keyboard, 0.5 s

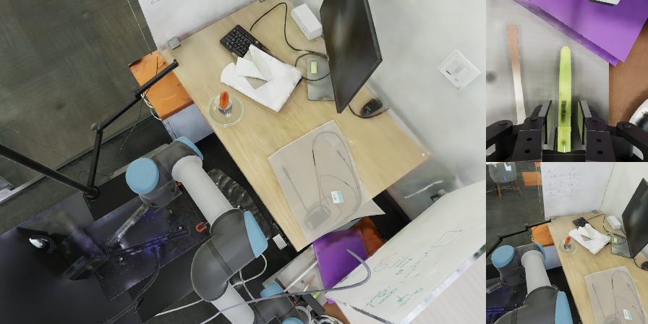R 282 1417 -167, 40 90 19, 67 -15 -73, 24. Camera 1309, 0 95 31, 100 0 0

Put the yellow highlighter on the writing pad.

> a37 r98 s3
